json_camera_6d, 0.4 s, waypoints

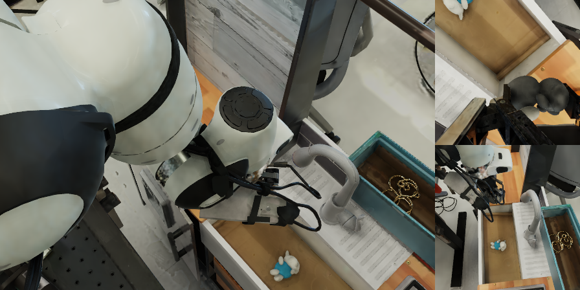R 38 86 905, 1 39 92, -100 -6 3, 58. Camera 1033, 0 -49 -87
{"arm": {"position": [0.038, 0.086, 0.905], "rotation": [-0.065, 0.920, -0.387, -0.998, -0.057, 0.032], "gripper": 0.058}}

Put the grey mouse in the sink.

{"arm": {"position": [0.088, 0.126, 0.916], "rotation": [-0.255, 0.882, -0.397, -0.963, -0.196, 0.183], "gripper": 0.018}}
